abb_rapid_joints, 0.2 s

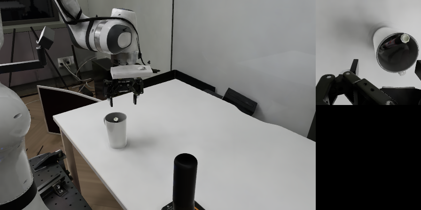R joints 9 8 16 -136 2 142 -47, 440 217 176, -7 2 -100, -94 33 7, 84. Camera -14 -527 630, 57 68 -47, 77 -64 0
MoveAbsJ [9.4,7.6,15.8,-136.5,1.9,141.7,-47.2], vmax, fine, tool0;
g_MoveTo 83.5;

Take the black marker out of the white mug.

MoveAbsJ [10.0,8.0,15.5,-135.7,-0.1,140.2,-44.4], vmax, fine, tool0;
g_MoveTo 84.2;
